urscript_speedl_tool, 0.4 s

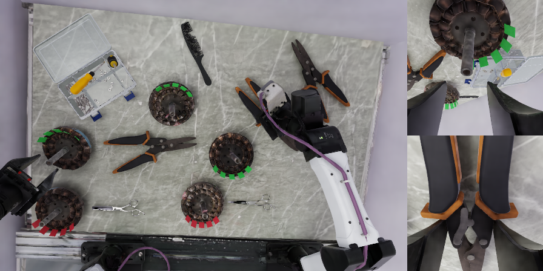R 279 764 -33, -23 94 25, 75 1 66, 54. L -356 647 -148, 5 98 21, -69 -12 72, 50. Camera 804, 8 99 -11, 100 -8 0

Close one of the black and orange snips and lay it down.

speedl(in_tool([0.011, -0.001, -0.051, -0.02, -0.02, 0.07]), a=5) # right
rq_move(215) # right
speedl(in_tool([0.000, 0.000, 0.000, 0.00, 0.00, 0.00]), a=5) # left
rq_move(109) # left
